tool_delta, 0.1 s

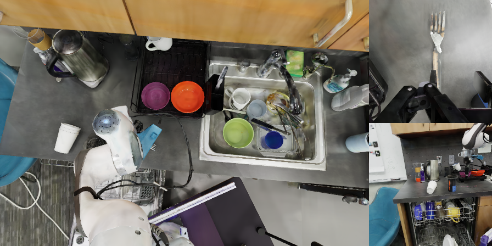R -203 890 117, 0 100 -1, -51 -1 -86, 52. Camera 1123, 0 98 21, 100 0 0

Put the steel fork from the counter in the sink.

R495480541501500497501
